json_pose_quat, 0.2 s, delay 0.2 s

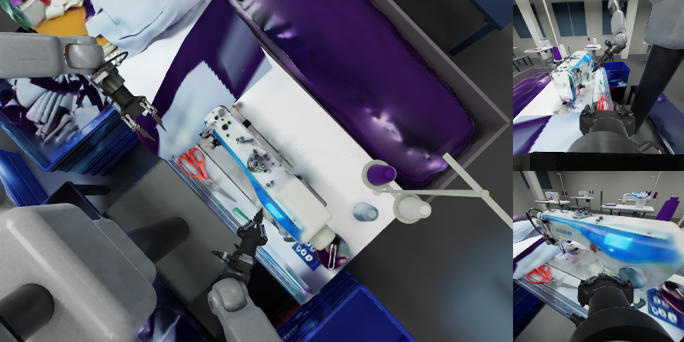R 355 -169 84, 69 33 -64, 43 -90 -1, 0. L 287 207 149, -4 -86 -50, -100 4 0, 45. Camera 390 -113 1280, 3 4 -100, 73 -69 0
{"right": {"position": [0.355, -0.169, 0.084], "rotation": [0.096, -0.883, -0.198, -0.414], "gripper": 0.000}, "left": {"position": [0.287, 0.207, 0.149], "rotation": [0.359, 0.600, -0.626, 0.344], "gripper": 0.045}}

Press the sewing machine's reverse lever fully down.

{"right": {"position": [0.353, -0.171, 0.071], "rotation": [0.094, -0.886, -0.197, -0.409]}, "left": {"rotation": [0.359, 0.601, -0.626, 0.344]}}
